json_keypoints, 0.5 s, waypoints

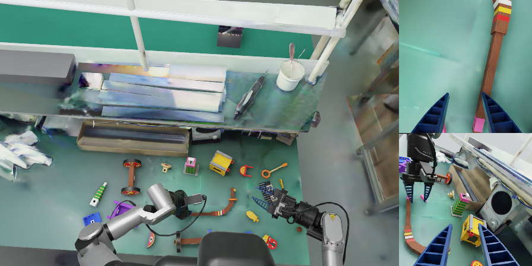R 362 -189 232, 41 90 -18, 84 -29 46, 37. L 331 96 48, 14 -34 -93, -95 -32 -3, 46. Camera 57 56 1356, 45 1 -89, 6 -100 2
{"right": {"points": [313.3, -296.1, 253.0, 338.1, -180.3, 218.3, 386.3, -196.9, 244.8]}, "left": {"points": [313.4, 137.2, 159.6, 299.4, 85.5, 47.3, 361.9, 106.6, 49.1]}}

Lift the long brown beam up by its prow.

{"right": {"points": [313.4, -296.0, 253.1, 337.9, -180.1, 218.3, 386.7, -196.9, 245.1]}, "left": {"points": [288.2, 39.1, 149.9, 272.0, -25.2, 44.5, 337.8, -19.5, 51.9]}}
